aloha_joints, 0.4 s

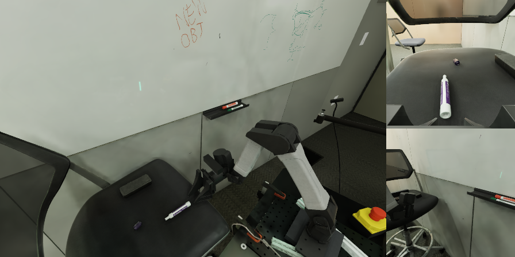R joints 5 132 52 56 -73 -22, 396 190 -9, 20 97 -12, 98 -20 -1, 39. Camera 74 508 646, 59 -58 -57, -70 -71 0
[0.083, 2.298, 0.904, 0.980, -1.266, -0.382, 0.53]

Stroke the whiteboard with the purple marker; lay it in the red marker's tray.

[0.113, 2.352, 0.948, 1.026, -1.305, -0.343, 0.54]
